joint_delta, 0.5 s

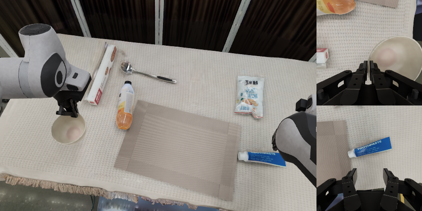R joints -3 -24 -15 -159 -9 134 -45, 348 -357 203, -1 -1 -100, -18 -98 1, 50. L joints 10 -4 1 -145 2 130 57, 392 336 154, -20 -2 -98, -98 2 20, 5. Camera 104 -4 870, 44 7 -89, 15 -99 0

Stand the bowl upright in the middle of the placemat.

R492479483513495475462501 L451482447500477493401495
